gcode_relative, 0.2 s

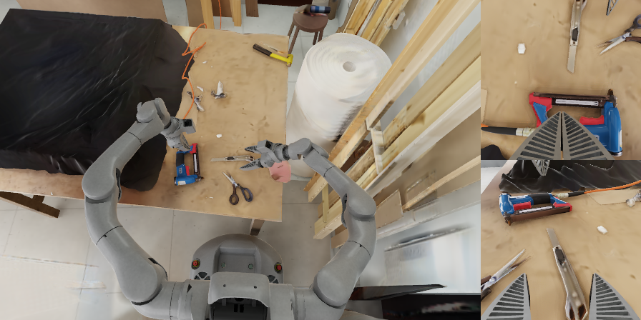R 597 -7 45, 13 73 -67, 98 -18 -1, 94. L 601 258 118, 4 -21 -98, -97 -23 1, 0. Camera 44 10 1276, 41 0 -91, 5 -100 2

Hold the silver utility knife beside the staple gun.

T1 G91 G1 X1.0 Y0.4 Z-0.6 A0.0 B0.0 C0.0 S95.1
T2 G91 G1 X2.5 Y-0.3 Z3.1 A0.1 B-0.4 C-0.1 S0.0
